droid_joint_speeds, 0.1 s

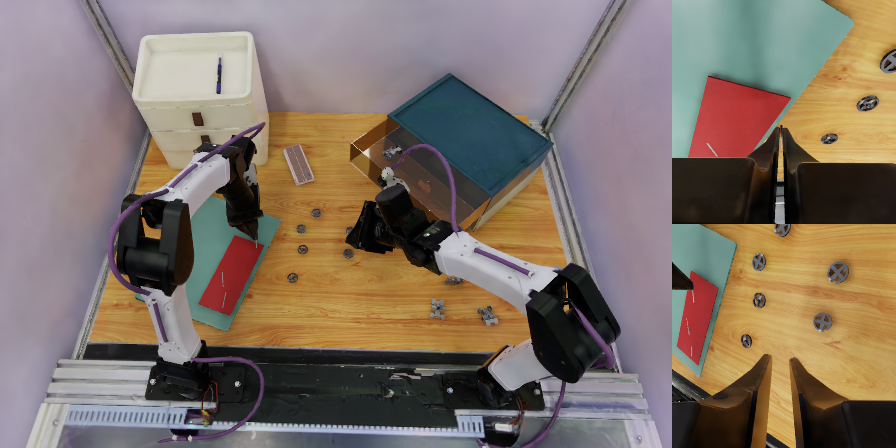R joints 40 86 54 -9 -3 43, 290 -18 123, 54 53 -65, 16 -83 -54, 16. L joints -10 111 84 -59 5 -20, 335 218 60, 5 -10 -99, 17 -98 11, 0. Camera -164 1 957, 51 2 -86, 3 -100 -1

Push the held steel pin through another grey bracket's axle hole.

[0.05, -0.08, -0.30, 0.24, -0.15, -0.08, 0.81, -0.13, -0.16, -0.35, 0.59, 0.52, -0.46, 1.00]
